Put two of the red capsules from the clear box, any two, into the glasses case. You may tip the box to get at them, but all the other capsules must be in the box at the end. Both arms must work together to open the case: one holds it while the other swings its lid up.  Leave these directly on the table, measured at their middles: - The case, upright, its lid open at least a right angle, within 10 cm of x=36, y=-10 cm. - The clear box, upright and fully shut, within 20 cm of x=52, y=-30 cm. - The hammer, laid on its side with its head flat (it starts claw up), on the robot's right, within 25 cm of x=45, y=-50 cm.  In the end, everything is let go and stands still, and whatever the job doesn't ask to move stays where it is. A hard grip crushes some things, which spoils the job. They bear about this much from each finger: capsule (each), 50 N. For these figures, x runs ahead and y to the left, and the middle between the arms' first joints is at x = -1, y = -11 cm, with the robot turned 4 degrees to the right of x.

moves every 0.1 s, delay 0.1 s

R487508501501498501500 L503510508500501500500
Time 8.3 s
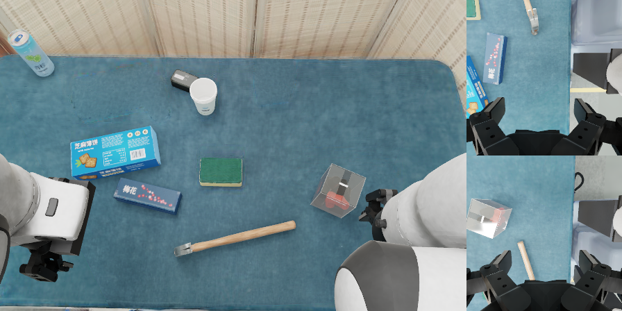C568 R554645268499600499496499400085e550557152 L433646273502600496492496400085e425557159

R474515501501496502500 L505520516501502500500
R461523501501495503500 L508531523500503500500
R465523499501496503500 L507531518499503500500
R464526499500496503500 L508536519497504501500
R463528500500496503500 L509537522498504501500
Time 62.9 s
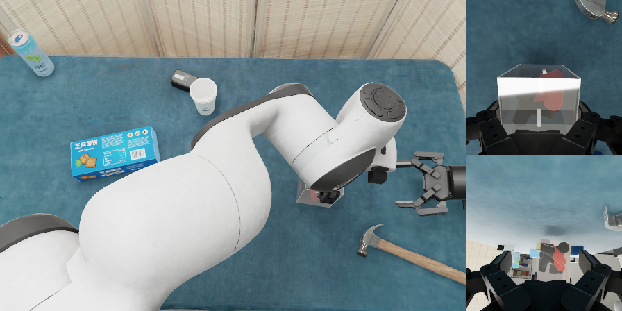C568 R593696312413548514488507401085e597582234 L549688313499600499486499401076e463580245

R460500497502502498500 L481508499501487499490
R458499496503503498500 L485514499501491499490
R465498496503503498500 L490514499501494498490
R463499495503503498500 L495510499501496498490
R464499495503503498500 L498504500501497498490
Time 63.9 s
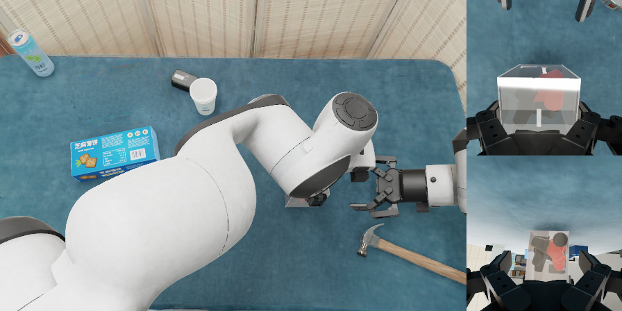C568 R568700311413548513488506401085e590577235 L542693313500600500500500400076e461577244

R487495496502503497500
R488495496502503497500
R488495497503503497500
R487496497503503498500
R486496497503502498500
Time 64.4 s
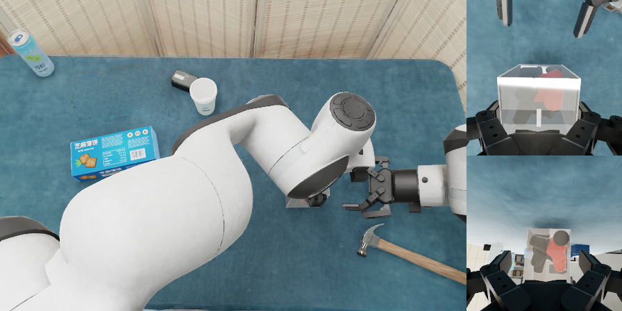C568 R564700311413548514488506401085e588576235 L542693312501600500501500400076e460577244

R486496497502502498500
R489497497502502497500
R493496497502503497500
R495496497503503497500
R497496497503503497500
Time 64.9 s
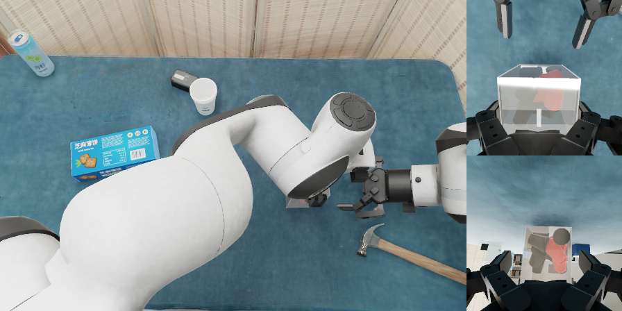C568 R561700311413548513489506401085e587575235 L542693312501600500501500400076e460577244

R497496496503503498500
R497496496502503498500
R497496496502502498500
R498497496
R499498498
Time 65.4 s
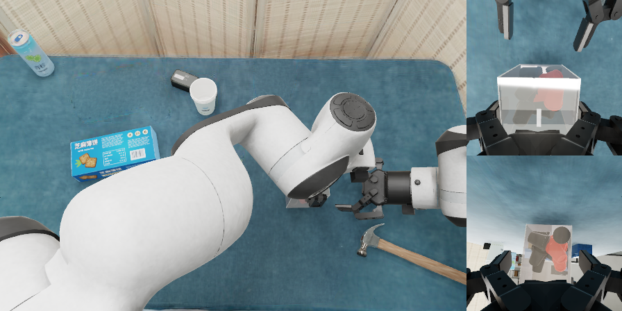C568 R560699310414549516486509401085e585574234 L542693312501600500501500400076e460577244

hold
R501501501
R502502501
R501502501
R501502502
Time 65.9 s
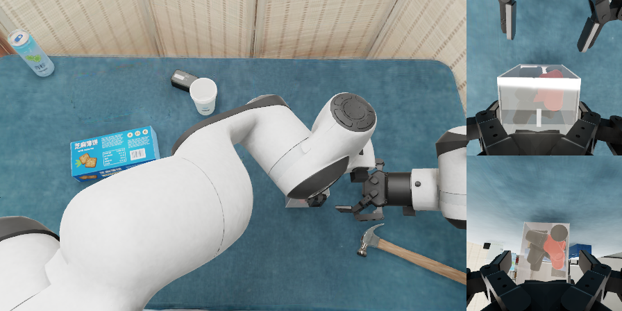C568 R560698310415550517486509401085e584572233 L542693312500600500501500400076e460577244

R500502502
R500502502
R500502502
R500502502
R500502502
R500502502
R500502502
R500501502
R500500502
R500499502
hold
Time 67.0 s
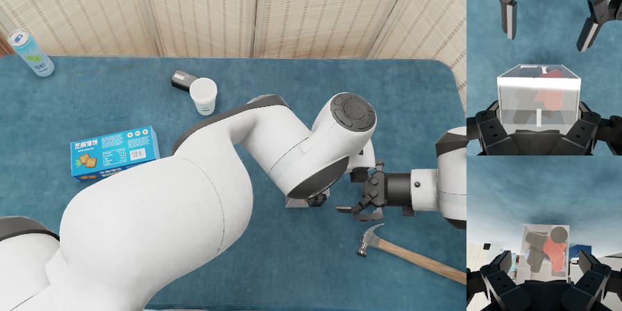C568 R560699310415550517486509401085e584573233 L542693312500600500501500400076e460577244

hold
hold
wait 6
R493499499
R485499498
R478499497
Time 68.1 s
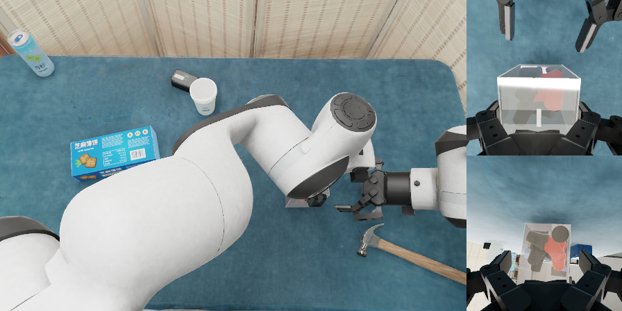C568 R559699310414549517486510401085e584573233 L542693312500600500501500400076e460577244

R474499496
R481500494
R490501494
R497501501500501497500
R501500509500502497500
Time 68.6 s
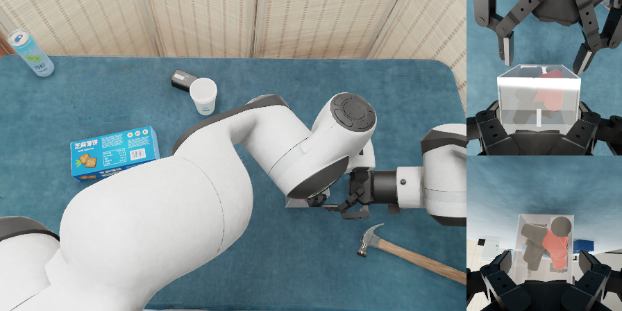C568 R552698311413547515487509401085e583573234 L542693312500600500501500400076e460577244

R501500516500502497500
R501500522500502497500
R501502518499502497500
R500503513498502498500
R494504509498502498500 L501501497
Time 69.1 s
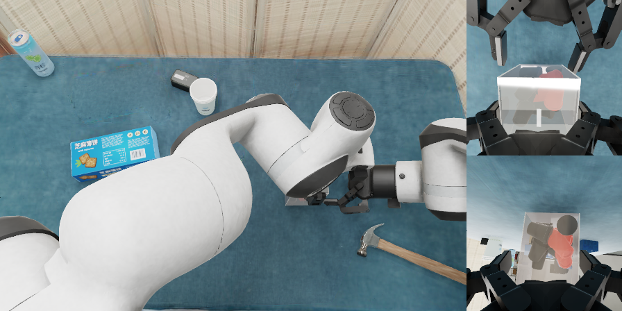C568 R552697314413547516487510401085e582573235 L542692313501600501501501400076e460577244

R488504507499502498500 L502501496
R486503506499502498500 L503501495
R484503503497499498500 L503500495
R484503500495496498500 L504499495
R486503498494494498500 L504499495
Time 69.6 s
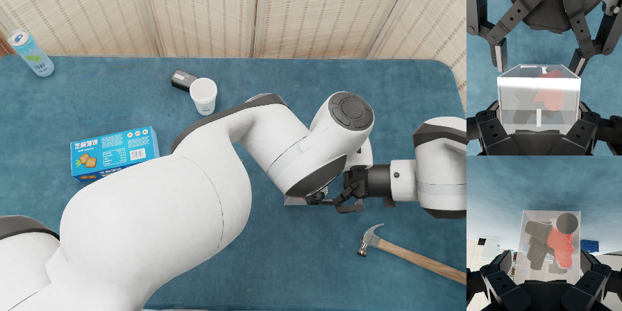C568 R549698314413548514489509401085e582573236 L542693314500600501501501400076e460577244

R489504496494493498500 L503499496
R491503496494492498500 L501499498
R493503496494491498500
R495503496494492499500 L497499501
R498504497495494499500 L497499502
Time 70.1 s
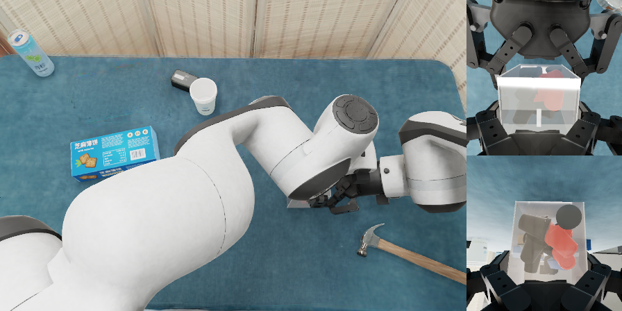C568 R544698312413549505497504400085e580574237 L543693312501600500500500400076e460577244

R501504497496496499500 L497499503
R502503498497498499500 L498499502
R503503498497498498500 L498499502
R503502497497498498500 L498499502
R503502497497498498500 L499498502
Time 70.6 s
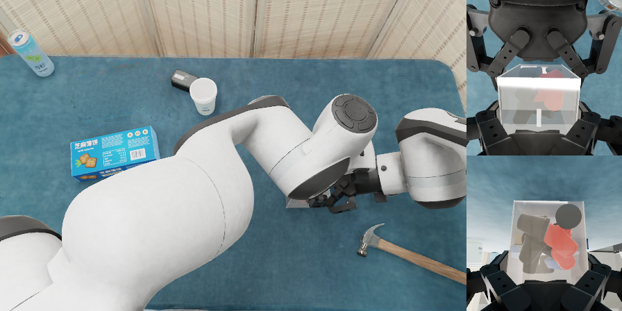C568 R543699312413549501500503400085e580575238 L543693312500600500500500400076e460577244

R502502498498499498500 L500498501
R501502499
hold
hold
hold
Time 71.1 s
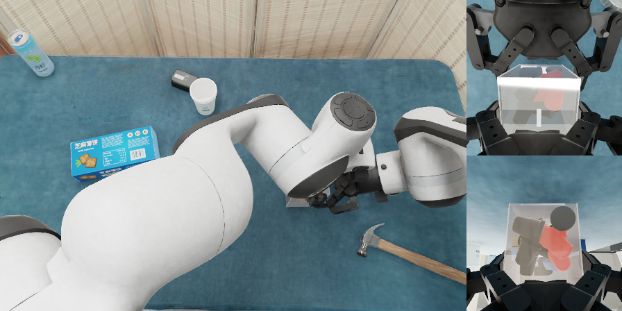C568 R544699311413550499501501400085e580575238 L543693313501600500501500400076e460577244

hold
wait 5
R500500500500500500460
R500500500500500500460
R500500500500500500460
R500500500500500500460
